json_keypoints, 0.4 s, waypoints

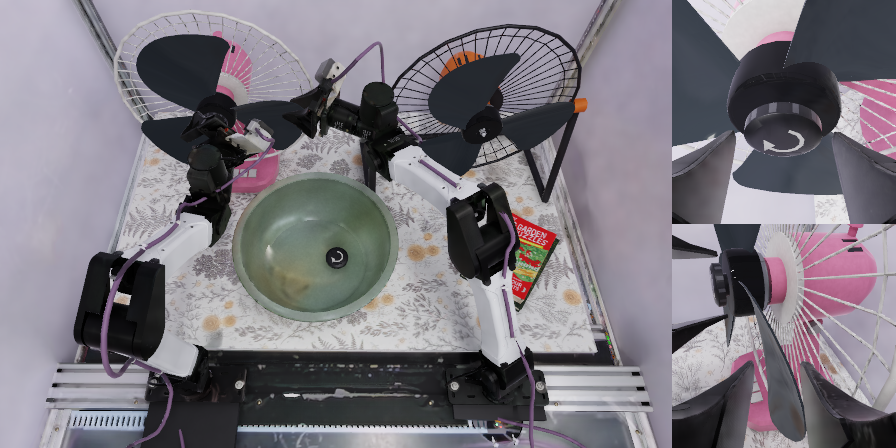R 494 113 304, 35 93 11, 92 -36 13, 36. L 472 278 273, 100 3 2, 3 -56 -82, 74. Camera -171 11 966, 51 1 -86, 1 -100 -1
{"right": {"points": [452.4, 1.0, 290.5, 468.2, 122.8, 300.0, 519.8, 102.7, 307.4]}, "left": {"points": [352.0, 274.9, 271.0, 473.3, 251.5, 234.4, 470.5, 304.5, 311.9]}}

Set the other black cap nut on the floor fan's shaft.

{"right": {"points": [451.8, -17.4, 293.5, 469.9, 104.1, 303.1, 521.4, 82.7, 311.1]}, "left": {"points": [341.7, 274.6, 270.7, 463.1, 250.8, 235.1, 460.1, 305.3, 310.8]}}
